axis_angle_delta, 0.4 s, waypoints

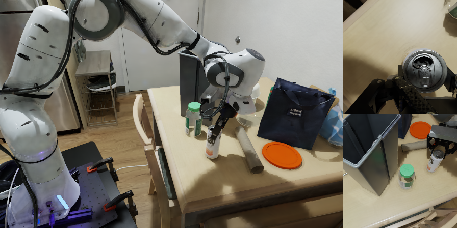R 595 -136 127, -14 20 -97, 87 49 -3, 56. Camera 71 -614 683, 45 69 -56, 84 -54 0

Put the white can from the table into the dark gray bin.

position: -0.2 0.7 -0.1; rotation: 0.84 -0.55 0.00 1.6; gripper: 5.5
